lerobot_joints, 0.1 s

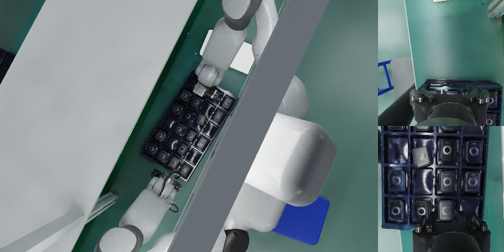R joints 65 55 -145 130 71 -26 -2, 260 -249 97, 0 0 -100, 100 -7 0, 45. L joints 110 69 -41 -137 106 -23 0, 236 181 150, 0 -1 -100, 99 -12 1, 89. Camera 208 25 1480, 3 -6 -100, -90 -43 0
{"right_j1.pos": 65.4, "right_j2.pos": 54.8, "right_j3.pos": -144.9, "right_j4.pos": 130.2, "right_j5.pos": 71.4, "right_j6.pos": -25.9, "right_j7.pos": -1.6, "right_grip.pos": 50, "left_j1.pos": 110.3, "left_j2.pos": 69.2, "left_j3.pos": -41.2, "left_j4.pos": -136.7, "left_j5.pos": 105.5, "left_j6.pos": -22.9, "left_j7.pos": -0.1, "left_grip.pos": 99}

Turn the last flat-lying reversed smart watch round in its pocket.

{"right_j1.pos": 64.6, "right_j2.pos": 56.2, "right_j3.pos": -145.5, "right_j4.pos": 129.7, "right_j5.pos": 72.4, "right_j6.pos": -24.2, "right_j7.pos": -0.4, "right_grip.pos": 50, "left_j1.pos": 110.3, "left_j2.pos": 69.2, "left_j3.pos": -41.2, "left_j4.pos": -136.7, "left_j5.pos": 105.5, "left_j6.pos": -22.9, "left_j7.pos": -0.1, "left_grip.pos": 100}
